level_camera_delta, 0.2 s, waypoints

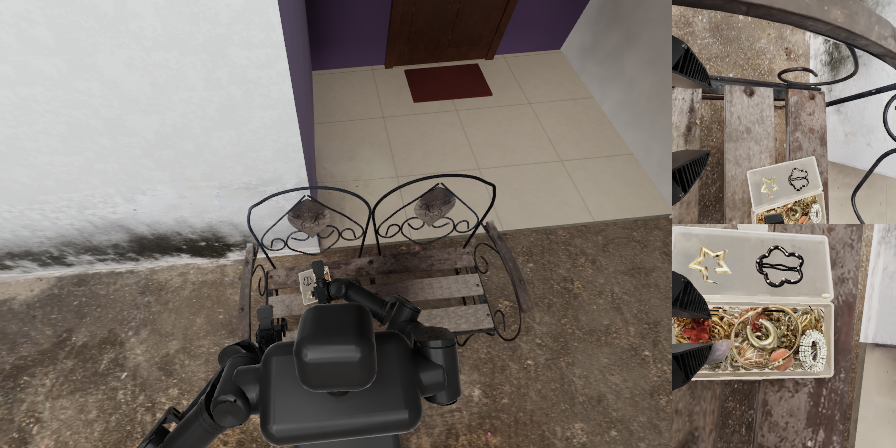R -83 1435 380, -6 97 23, 98 1 22, 20. L -262 1275 222, -8 84 53, 99 3 11, 52. Camera 1477, -2 89 45, 100 2 0

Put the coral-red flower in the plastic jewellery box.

R499504502501499499511 L500500500500500500501
